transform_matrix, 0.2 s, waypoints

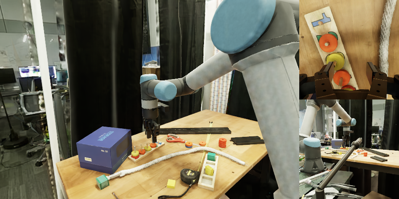R 622 -22 90, 0 0 -100, -95 30 0, 48. Camera 79 500 466, 70 -67 -24, -70 -71 -5
matrix: -0.300 -0.954 -0.003 0.622 -0.954 0.300 0.001 -0.022 0.000 0.003 -1.000 0.090; gripper: 0.048

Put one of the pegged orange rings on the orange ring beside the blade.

matrix: -0.341 -0.940 -0.002 0.652 -0.940 0.341 0.002 0.021 -0.001 0.002 -1.000 0.092
